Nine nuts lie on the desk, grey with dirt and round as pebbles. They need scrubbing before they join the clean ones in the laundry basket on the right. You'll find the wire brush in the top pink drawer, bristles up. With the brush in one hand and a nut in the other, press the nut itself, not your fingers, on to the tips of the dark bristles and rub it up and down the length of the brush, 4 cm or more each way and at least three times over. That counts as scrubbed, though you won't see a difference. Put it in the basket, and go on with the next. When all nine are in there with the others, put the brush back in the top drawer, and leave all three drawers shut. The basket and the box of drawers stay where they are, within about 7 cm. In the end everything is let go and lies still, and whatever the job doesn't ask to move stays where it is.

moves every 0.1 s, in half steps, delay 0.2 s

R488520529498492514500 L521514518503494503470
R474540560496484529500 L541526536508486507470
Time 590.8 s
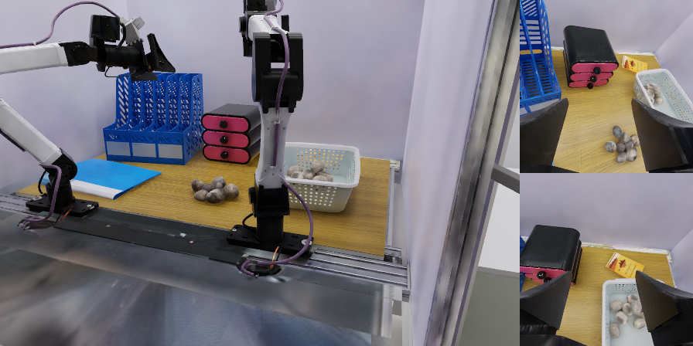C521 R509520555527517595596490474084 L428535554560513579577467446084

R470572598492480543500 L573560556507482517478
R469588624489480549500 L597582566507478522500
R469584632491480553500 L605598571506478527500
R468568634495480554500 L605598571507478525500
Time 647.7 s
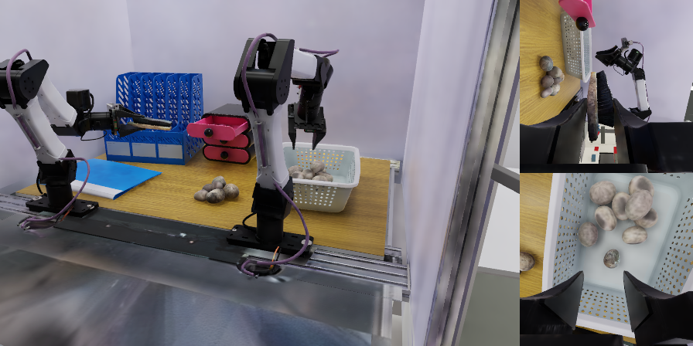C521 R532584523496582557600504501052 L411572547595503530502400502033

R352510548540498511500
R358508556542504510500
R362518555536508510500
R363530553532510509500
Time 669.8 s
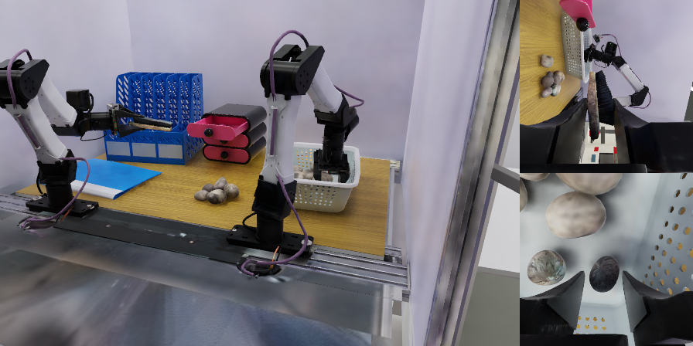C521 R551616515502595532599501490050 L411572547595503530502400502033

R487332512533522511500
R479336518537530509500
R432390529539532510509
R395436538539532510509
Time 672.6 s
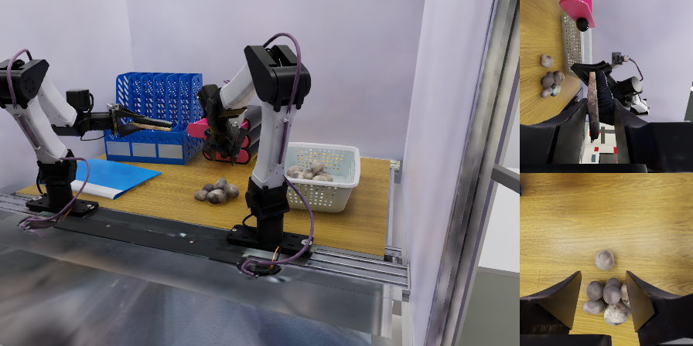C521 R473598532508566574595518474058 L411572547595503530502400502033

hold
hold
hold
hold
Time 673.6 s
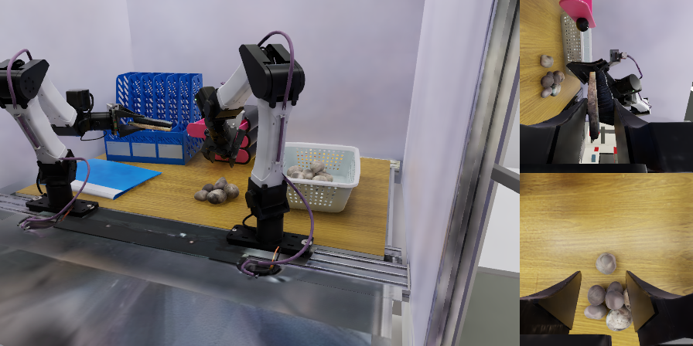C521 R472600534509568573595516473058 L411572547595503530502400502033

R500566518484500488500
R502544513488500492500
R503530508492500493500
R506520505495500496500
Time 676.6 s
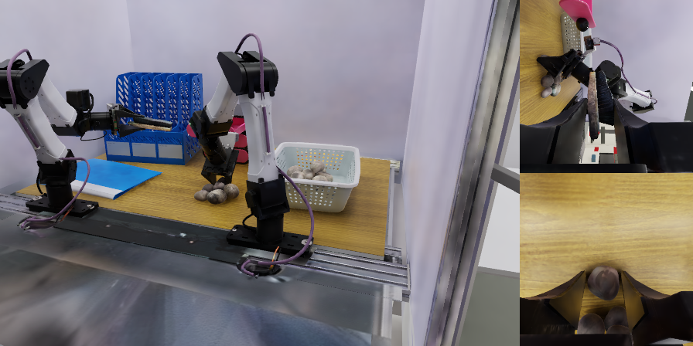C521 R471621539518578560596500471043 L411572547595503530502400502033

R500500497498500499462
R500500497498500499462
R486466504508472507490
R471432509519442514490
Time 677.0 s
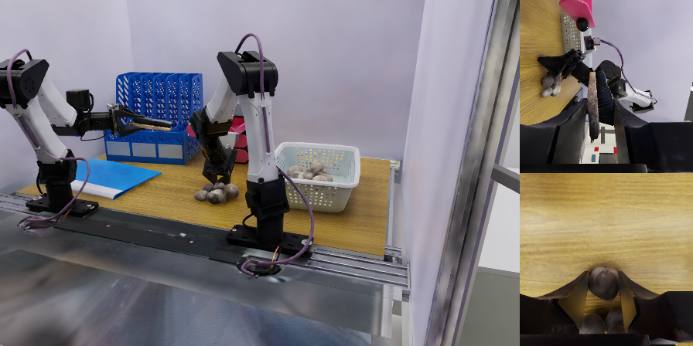C521 R471621539518578560596500471038 L411572547595503530502400502033

R462386504534416525490
R454340507549402535490
R436310518561398546490
R422304519565398547490
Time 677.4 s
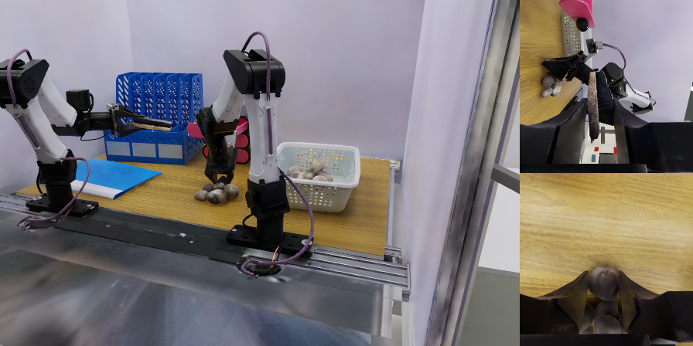C521 R471617536502577563600504492038 L411572547595503530502400502033

R406318511562396544490
R395328499561396540490
R388326495562394541490
R386306496568394544490
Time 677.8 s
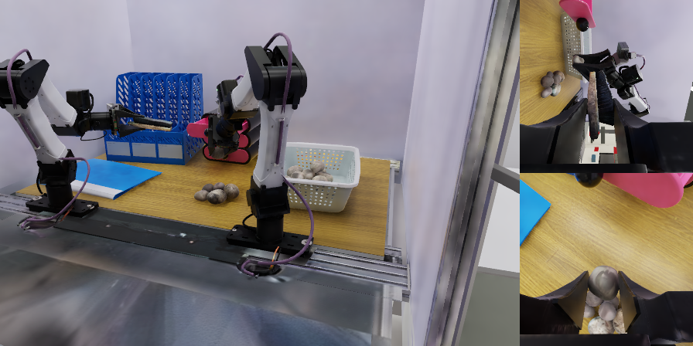C521 R466594539465559573594519529038 L411572547595503530502400502033

R390282505575396547490
R394282506577400546490
R391314506571408541490
R388342506565418535490
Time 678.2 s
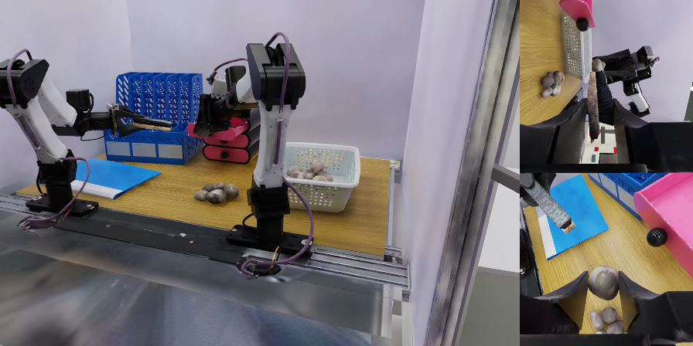C521 R452573540424531557564523573038 L411572547595503530502400502033

R383396504554438526490
R378436502543456521490
R380466488532466515490
R391476487525474514490
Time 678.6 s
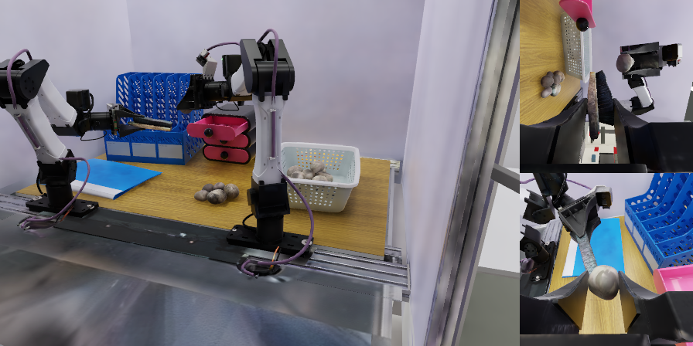C521 R437559547407509535536512593038 L411572547595503530502400502033

R422472492521480513490
R443466495519486511490
R469456496519490511490
R480452496516492512490
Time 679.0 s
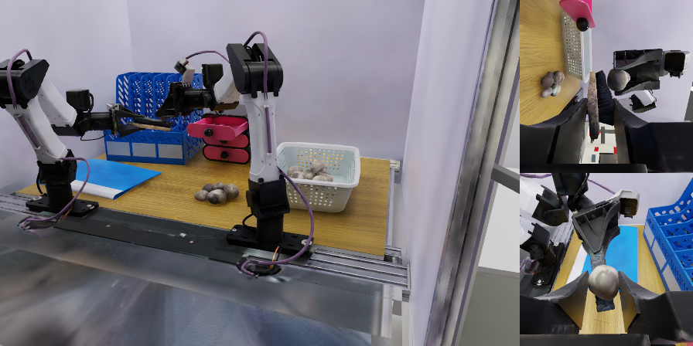C521 R422563545403506523524509597038 L411572547595503530502400502033

R485452492515494510490
R487454494513494509490
R488454492513494509490
R488456492513494509490
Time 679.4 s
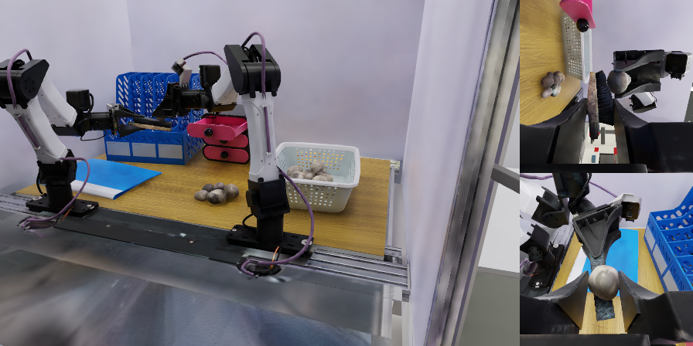C521 R420563545402505522522507597038 L411572547595503531502400502033

R490460494512494508490
R494470495509496505490
R498480496506498502490
R500492494
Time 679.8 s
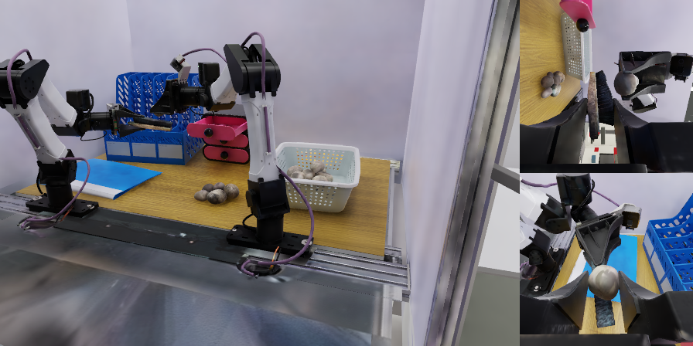C521 R418560546402501521521504598038 L411572547595503531502400502033

R501496493
R502496494
R501498496
R503496497
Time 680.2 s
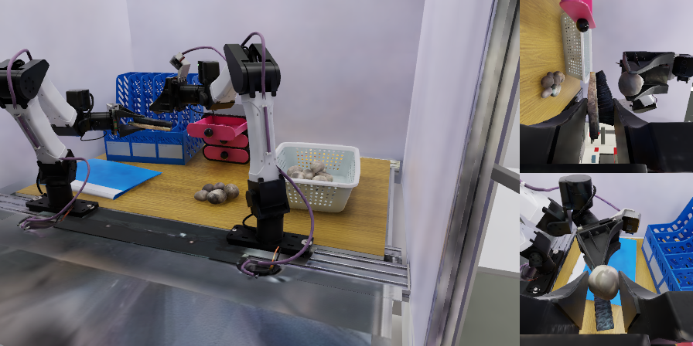C521 R418558545402500520520503598038 L411572547595503531502400502033

R503496497
R503498497
R503498497
R503498497
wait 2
R501504498
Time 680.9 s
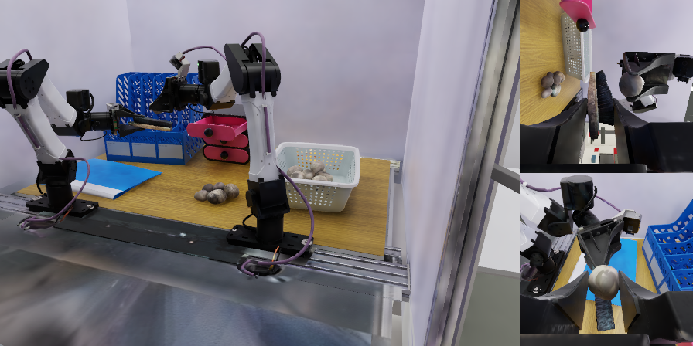C521 R418558545402500520520502598038 L411572547595503531502400502033

R500508500
R500508500
R500508500
R500508500
R500506500
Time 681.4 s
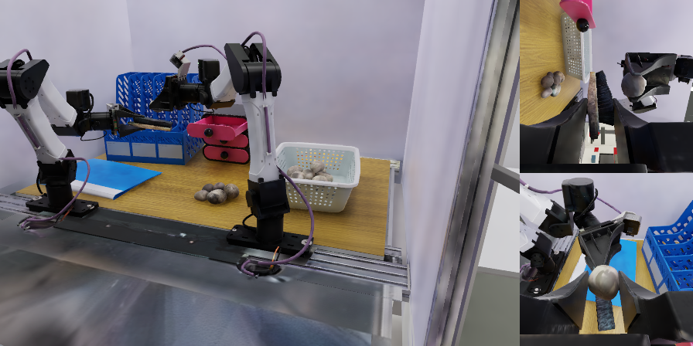C521 R418557545402500520520502598038 L411572547595503531502400502033

R500506500
R500506500
R493530502494498498490
R485554502488496495490
R473566503487494494490
R465580504485492492490
R469578505485494492490
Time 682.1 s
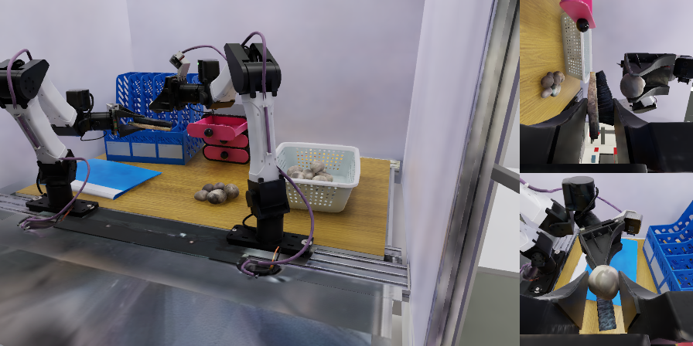C521 R418558544402500519519503598038 L411572547595503531502400502033

R476562506488496495490
R510556501487502494490 L501496498
R539560495483506493490 L501496498
R566566491481512491490 L501496498
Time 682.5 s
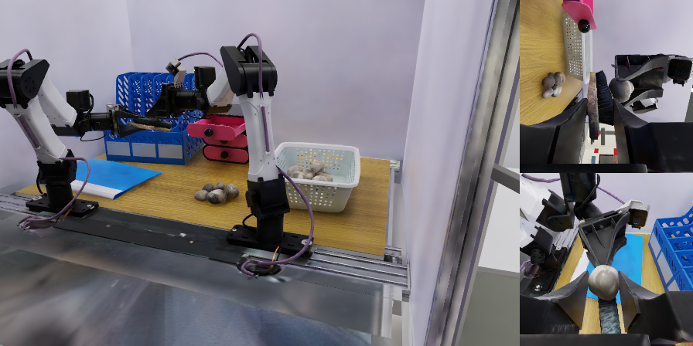C521 R415563544402502518518505598038 L410573547595503531503400502033

R584570489475516489490 L500496500
R592572501471520488490 L496494505
R588570508472520489490 L495494506
R532554509478508492490 L496494505
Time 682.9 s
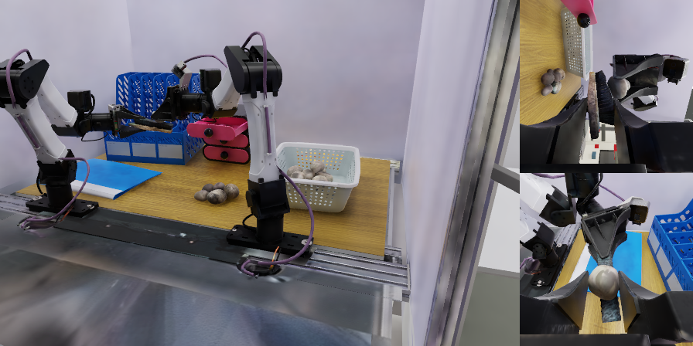C521 R422565542402502521521505598038 L411573546596504528503400502033

R481542510484496494490 L498494506
R451534510487490494490 L499494504
R443532514488488495490 L500496503
R435532504488486495490 L504496498
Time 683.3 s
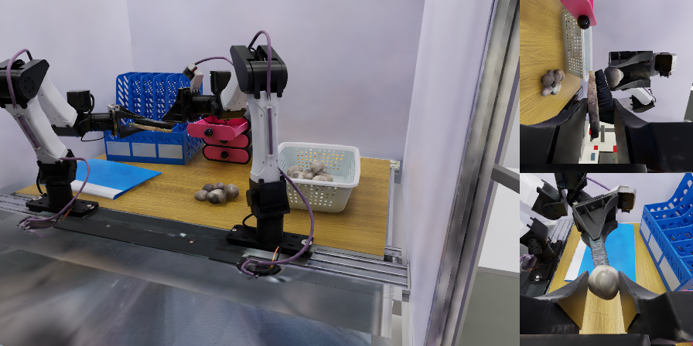C521 R428566543404503526526507596038 L411573547595503530503400503033

R435534499490486496490 L504496495
R435536499491486495490 L505498494
R438536501491486495490 L505498494
R442536502491488495490 L505498494
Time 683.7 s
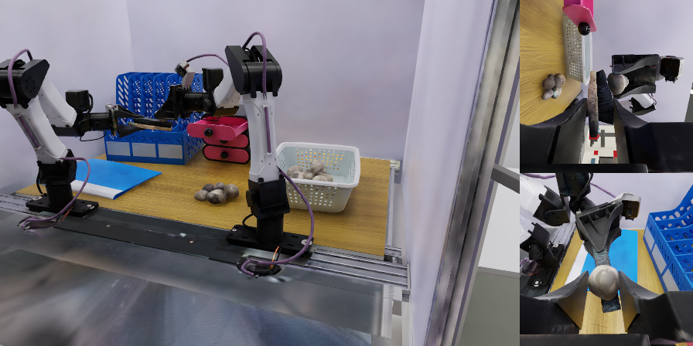C521 R421564544402502521521506597039 L410573548594503533502400502033

R444536504491488495490 L505498494
R496548499487498494490 L504498493
R546560495481508491490 L502498494
R578568493478516489490 L501498496
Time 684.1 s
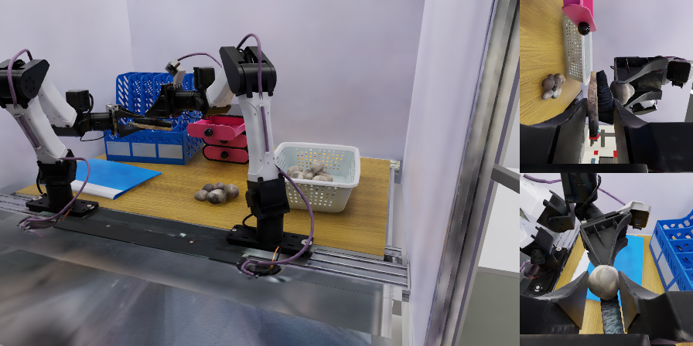C521 R414563544401502517517505598038 L410573548595503533502400502033

R596572494474520488490
R600572507474522488490 L492496509
R589570511475520489490 L494496510
R532554512481508491490 L494496510
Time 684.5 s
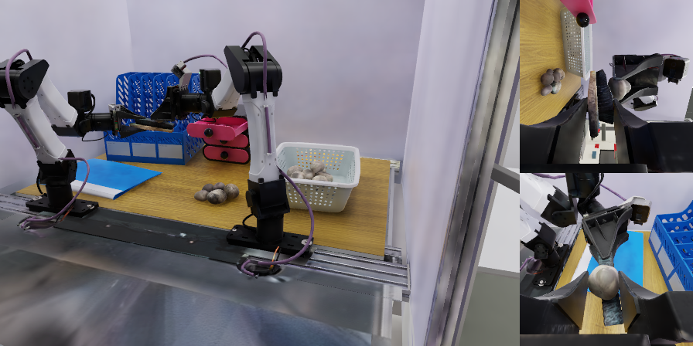C521 R422565541402502521521506598038 L412573546596503528503400502033

R481540513485498492490 L495496509
R453534512487492494490 L496496507
R444532515490490494490 L498496506
R438532507491488495490
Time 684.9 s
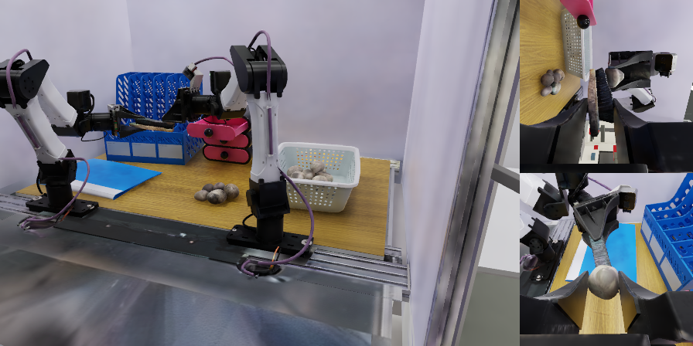C521 R428566543403504525526508596038 L411573546595503530503400503033

R436532503491488495490 L505498497
R438534504491488495490 L507500495
R439534505493488496490 L505500494
R442536508493490496490 L504502495
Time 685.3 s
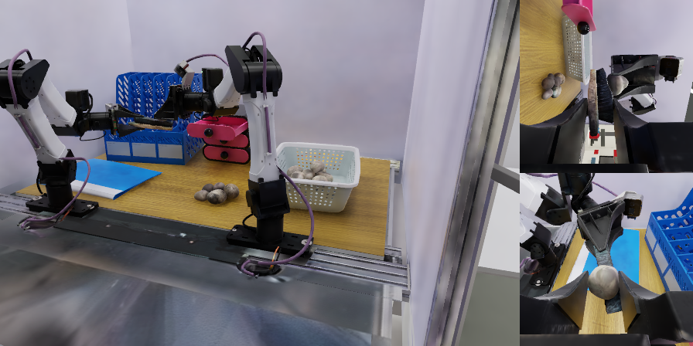C521 R420564544402503520521506598039 L410572548595503532502400502032

R444536507493490496490 L503502497
R494548500487500494490 L501502496
R544562496482508490490 L501502496
R578568493478516489490
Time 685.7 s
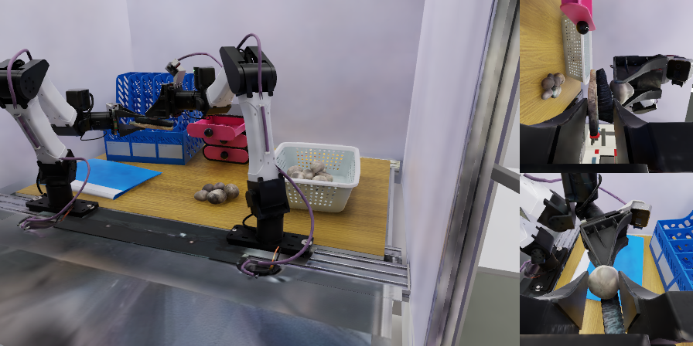C521 R414563544401501516516505599038 L410572548595503532503400502032

R596574494474520488490
R598574509474522488490 L492502509498494499490
R589572511474522488490 L491502511498494499490
R532556512479508490490 L493502508
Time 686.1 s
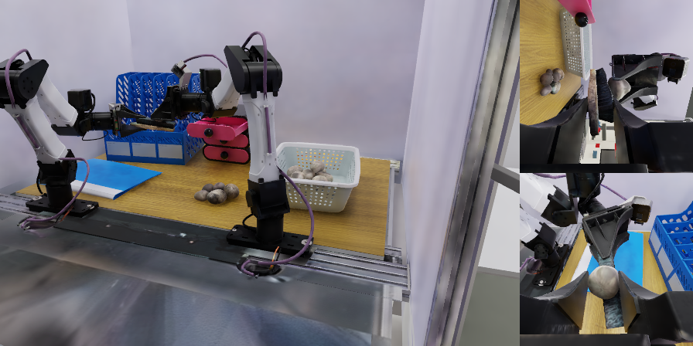C521 R422564541402502520520505598038 L412572546596503528503400501033

R481544513483498493490 L495502506
R454540513484492494490 L499504502
R444538515487490494490 L500506500
R438538507488488495490 L505508494
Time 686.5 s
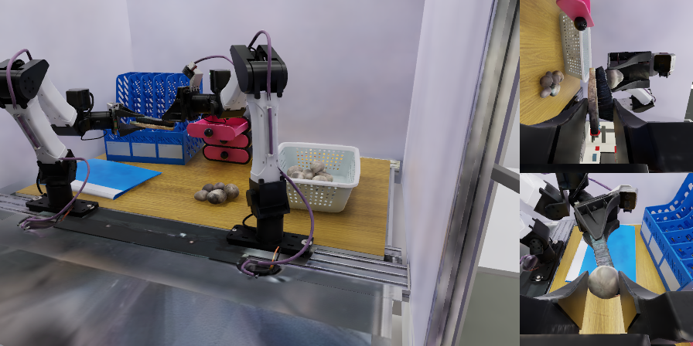C521 R428565543403503525525507596038 L410572547595502530502400501032

R435538499488486495490 L508508491
R435540499488488495490 L508508491
R439540503488488495490 L505506491
R441538504491490495490 L504504493
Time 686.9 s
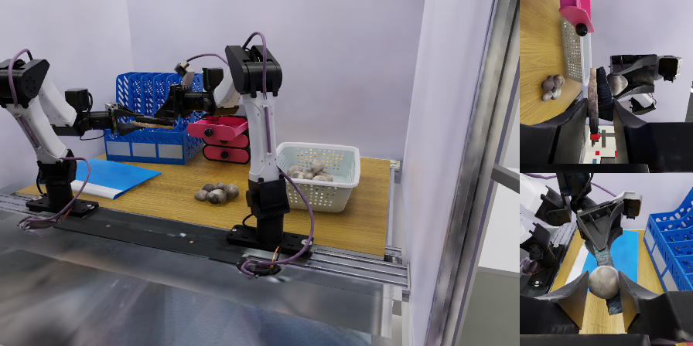C521 R421564544402502521521505598038 L410572548595502533502400501032

R442538505491490495490 L504504493
R466542505488494495490 L504504493
R488548508487498494490 L504504493
R499548507485500492490 L502504494
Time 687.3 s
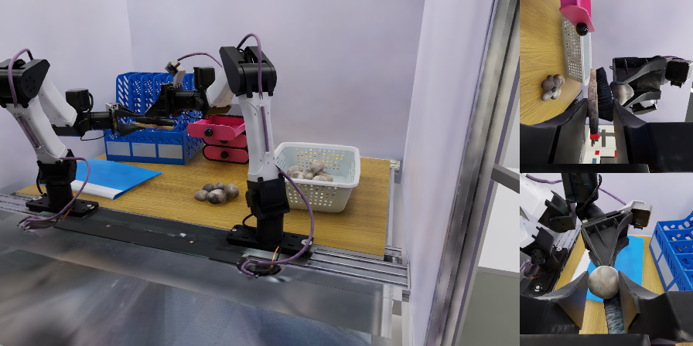C521 R414563544401501516516504599038 L410572548595502532502400501032

R496548507485500492490 L502502494
R496548507485500492490 L502502494
R498548509485502492490 L501502496
R498548509485502492490 L501502496
R496548507485502492490 L501502496
R496548507485502492490 L500502497
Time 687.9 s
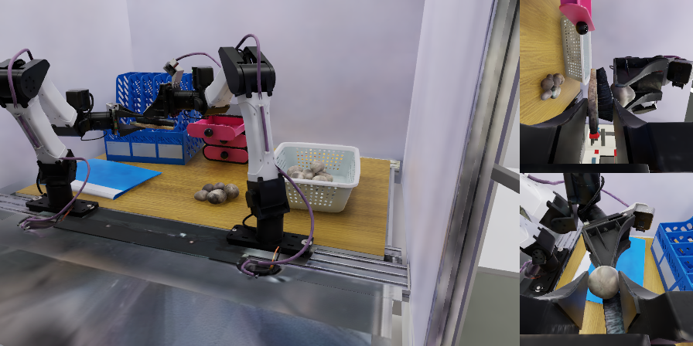C521 R413563544401501515515504599038 L410572548595502532502400501032

R496548507487502494490 L500502497
R496546507487502494490
R496544507487502494490
R496544507488502492490
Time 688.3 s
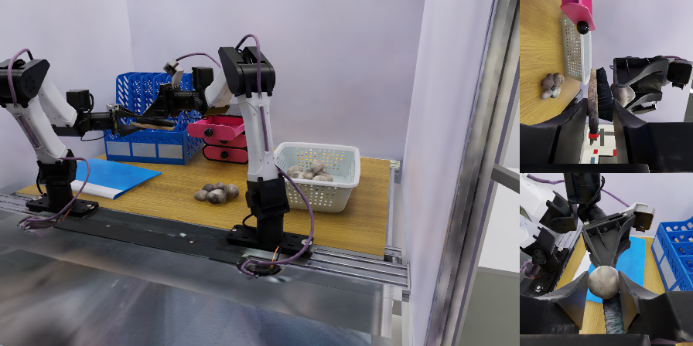C521 R413563544401501515515505599038 L410573548595503532502400503032

R496544507488502492490
R516526506491504495490
R534508503494508498490
R561508503493514496490
R584508499493518496490
R607500506493526496490 L495498506
R618488511495528496490 L492498512500492500490
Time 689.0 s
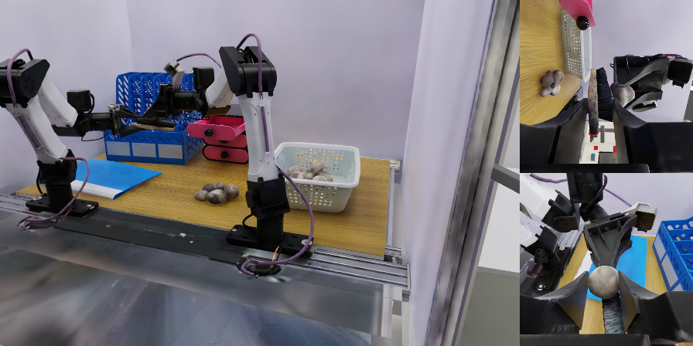C521 R415564542401502515516505599038 L411573546596503528502400502032

R630474497494534492490 L494498513500490500490
R639460484492536488490 L494500513500492500490
R657478457479540479490 L496502510500492500490
R667504439465542470490 L498504509
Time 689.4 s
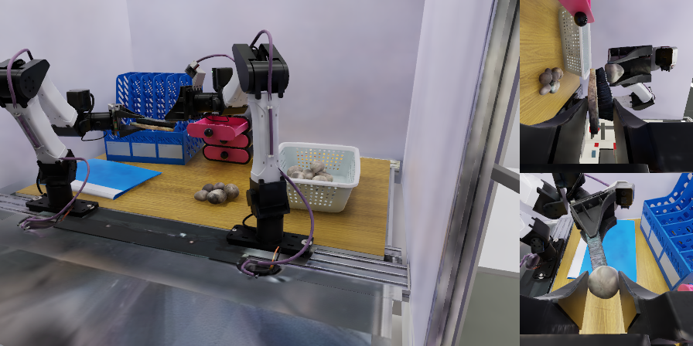C521 R433565542404508529529512595038 L411572545596502527502400502032

R675540427454544465490 L499504507
R672566422446544461490 L500504503
R670574421444542461490 L502504501
R667572418444540461490 L500504500
